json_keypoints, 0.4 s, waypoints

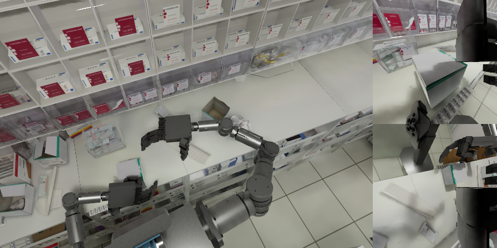R 395 -226 290, -11 8 -99, -92 -38 7, 162, tips -101 2 163, -212 -170 119, -192 -197 120, -51 -80 42, -35 -101 40. L 384 43 110, 79 -12 -60, 6 -96 28, 164, tips -106 6 160, -200 183 117, -178 208 117, -47 84 41, -29 104 41. Camera -79 -64 1305, 48 -24 -85, -45 -89 0
{"right": {"points": [408.1, -236.0, 408.5, 478.7, -192.2, 282.9, 310.6, -260.7, 296.4], "thumb": [-100.6, 2.2, 163.0], "index": [-212.4, -170.3, 119.0], "middle": [-191.9, -196.9, 120.1], "ring": [-51.4, -80.1, 42.1], "little": [-34.9, -101.2, 40.4]}, "left": {"points": [289.5, 57.6, 181.5, 390.0, -45.5, 135.3, 378.9, 130.9, 84.0], "thumb": [-105.9, 6.2, 160.1], "index": [-200.0, 182.7, 117.0], "middle": [-178.2, 207.9, 117.2], "ring": [-46.5, 83.5, 41.3], "little": [-28.6, 103.7, 40.7]}}

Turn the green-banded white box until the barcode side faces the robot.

{"right": {"points": [407.9, -234.9, 411.3, 477.7, -191.1, 285.5, 310.3, -259.9, 299.6], "thumb": [-100.5, 2.0, 163.0], "index": [-212.3, -170.3, 119.1], "ring": [-51.5, -80.2, 41.8], "little": [-34.9, -101.3, 40.4]}, "left": {"points": [339.8, 50.5, 173.8, 440.3, -51.6, 127.7, 429.2, 122.4, 76.3], "thumb": [-105.6, 6.2, 160.1], "index": [-199.9, 182.6, 117.1], "middle": [-178.1, 207.8, 117.3], "ring": [-46.6, 83.6, 40.8], "little": [-28.7, 103.7, 40.3]}}
